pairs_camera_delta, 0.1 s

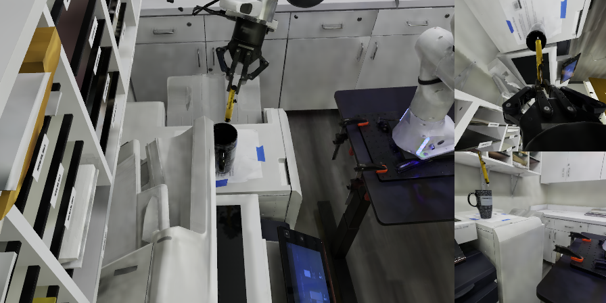R 16 -158 1042, -27 91 33, 96 29 -3, 18. Camera 1055, 0 -62 -78

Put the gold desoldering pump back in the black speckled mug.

position x=-14 y=-10 z=-5 rotation rx=-7.7 ry=+3.6 rz=+0.7 grip=-18
